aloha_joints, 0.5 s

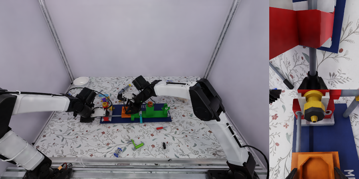R joints 45 136 110 -31 -29 -37, 344 68 69, -1 67 -74, 100 2 0, 50. L joints -28 89 46 -24 -10 63, 305 271 53, 44 -3 -90, -90 -2 -44, 12. Camera -173 6 660, 77 2 -64, 1 -100 -2
[-0.480, 1.545, 0.795, -0.412, -0.174, 1.101, 0.14, 0.793, 2.378, 1.916, -0.550, -0.511, -0.646, 0.55]

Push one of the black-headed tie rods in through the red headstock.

[-0.533, 1.570, 0.809, -0.370, -0.162, 1.060, 0.00, 0.793, 2.378, 1.916, -0.550, -0.511, -0.645, 0.08]
